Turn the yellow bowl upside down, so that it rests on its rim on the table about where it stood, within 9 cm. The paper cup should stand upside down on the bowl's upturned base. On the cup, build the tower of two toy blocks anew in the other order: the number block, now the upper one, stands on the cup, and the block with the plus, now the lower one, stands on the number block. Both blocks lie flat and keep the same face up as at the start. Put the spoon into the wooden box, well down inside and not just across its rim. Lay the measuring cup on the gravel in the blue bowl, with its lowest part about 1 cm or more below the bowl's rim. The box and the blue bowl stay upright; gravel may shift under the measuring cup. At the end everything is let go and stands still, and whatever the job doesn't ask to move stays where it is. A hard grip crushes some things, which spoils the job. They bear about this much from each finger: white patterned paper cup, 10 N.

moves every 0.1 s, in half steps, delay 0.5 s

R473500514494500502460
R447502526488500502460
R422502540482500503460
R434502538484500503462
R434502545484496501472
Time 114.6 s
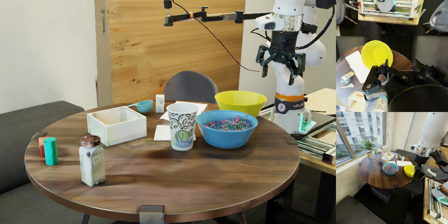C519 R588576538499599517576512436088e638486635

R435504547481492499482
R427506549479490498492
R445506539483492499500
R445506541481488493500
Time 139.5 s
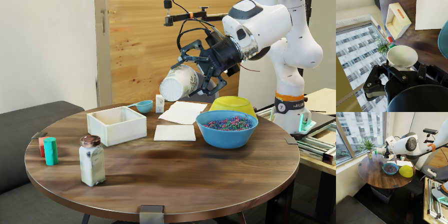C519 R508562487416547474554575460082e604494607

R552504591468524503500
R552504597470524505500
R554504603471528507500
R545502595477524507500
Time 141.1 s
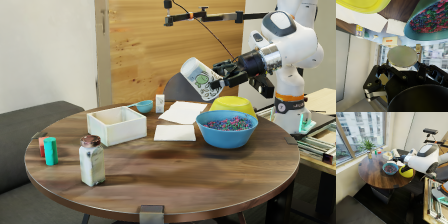C519 R530569519406531485518507402082e630487621

R538500591501518516500
R531502585503518518500
R529504577503516516500
R524502568504514513500
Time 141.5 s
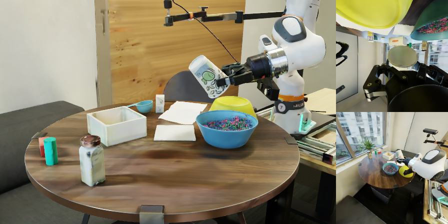C519 R536571529403525492508501400082e636486625

R522502560503512512500
R519498557505512511500
R518496555505512511500
R518498555505512511500
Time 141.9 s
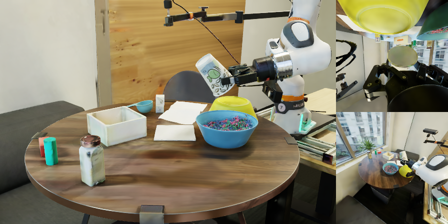C519 R540572537402519497503499400082e640487627

R520498553505512511500
R517496549505510509500
R513496544507508508500
R509494539506508507500
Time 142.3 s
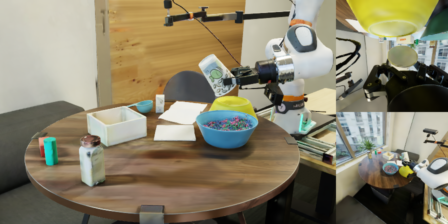C519 R542573540401516499501498400082e641487627

R509492537506508507500
R508492535506508507500
R508492535506508507500
R509494531506506507500
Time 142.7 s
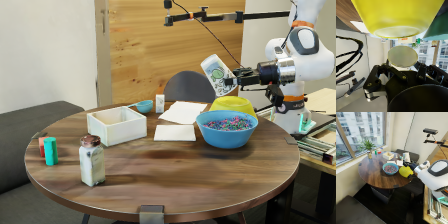C519 R544573542401515501499497400082e642487628

R506494521506504505500
R502496512
R499496504
R496498499
